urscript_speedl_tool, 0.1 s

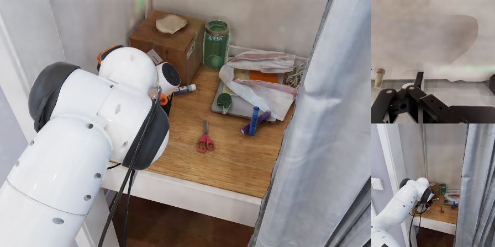R -245 864 830, -62 74 27, -39 0 -92, 85. Camera 877, 0 74 68, 100 0 0

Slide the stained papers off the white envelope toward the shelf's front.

speedl(in_tool([0.000, 0.000, 0.000, 0.00, 0.00, 0.00]), a=5)
rq_move(8)
